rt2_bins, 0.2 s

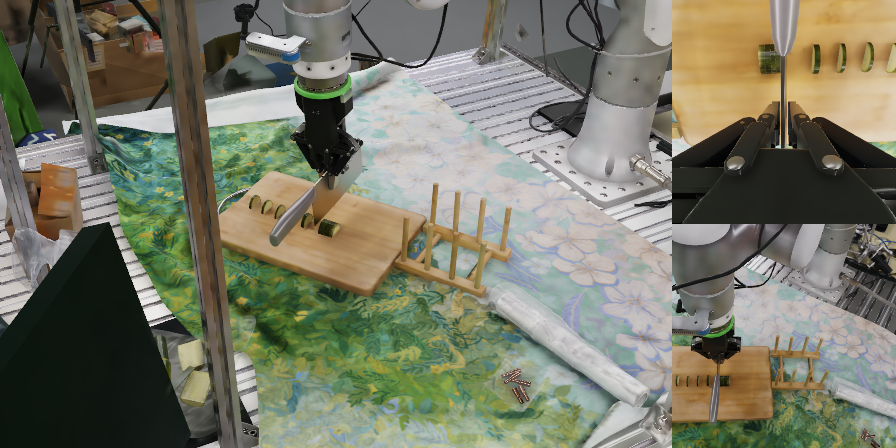R 600 -55 108, -8 -4 -100, 55 -84 -1, 5. Camera 1102 989 845, -36 -73 -58, -90 44 0

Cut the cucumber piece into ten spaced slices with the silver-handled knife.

0 126 130 128 128 128 128 255
